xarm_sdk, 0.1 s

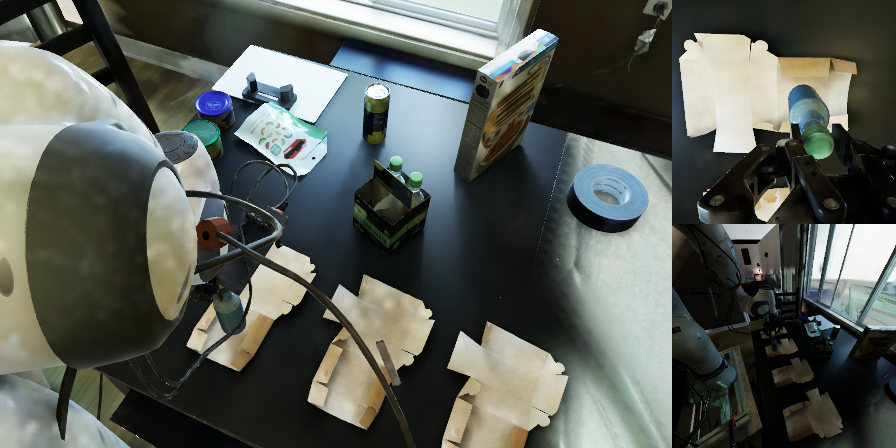R 383 116 157, 2 0 -100, -98 19 -2, 34. Camera 0 -175 955, 56 14 -81, 24 -97 0
arm.set_servo_cartesian([382.7, 116.2, 157.3, -178.6, 0.4, -101.0])
arm.set_gripper_position(331)

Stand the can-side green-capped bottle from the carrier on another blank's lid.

arm.set_servo_cartesian([380.6, 112.6, 155.8, -178.9, 0.0, -101.0])
arm.set_gripper_position(468)
